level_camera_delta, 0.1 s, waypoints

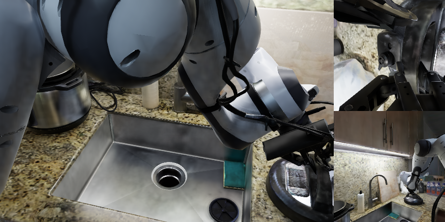R 374 531 498, 59 79 -18, -77 62 18, 25. Camera 787, 0 59 81, 100 0 0

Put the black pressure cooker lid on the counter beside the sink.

R501505497499500500475
